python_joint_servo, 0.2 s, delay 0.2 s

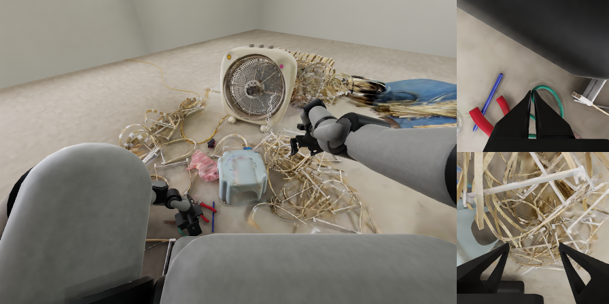R joints -48 -5 27 -30 -48 69 -39, 590 -287 185, 7 1 -100, 2 -100 0, 89. L joints -14 51 -45 -87 -47 -42 -60, 303 201 29, -33 -19 -92, -49 87 -1, 6. Torso joints 13. Base. Camera 65 60 735, 70 0 -72, 0 -100 0
right.servo_j([-0.842, -0.089, 0.476, -0.529, -0.843, 1.197, -0.680])
right.gripper.move(0.089)
left.servo_j([-0.242, 0.895, -0.793, -1.511, -0.824, -0.738, -1.042])
left.gripper.move(0.006)
torso.move(0.013)
base.move(0.000, 0.000, 0.000)

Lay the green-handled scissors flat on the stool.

right.servo_j([-0.842, -0.090, 0.475, -0.531, -0.845, 1.197, -0.680])
left.servo_j([-0.240, 0.871, -0.790, -1.486, -0.838, -0.740, -1.045])
left.gripper.move(0.020)
